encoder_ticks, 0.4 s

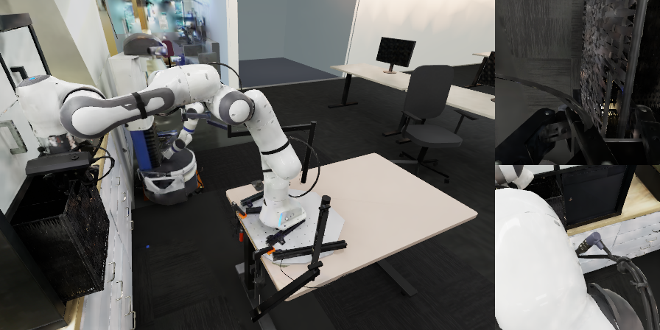R joints -5 26 10 -68 -6 94 97, 692 26 303, 1 -2 -100, 100 -4 1, 40. Camera 471 783 791, -33 -78 -53, -92 39 0
1996,2341,2164,1271,1980,3122,3149,40

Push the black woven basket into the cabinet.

1994,2337,2163,1265,1981,3127,3147,40
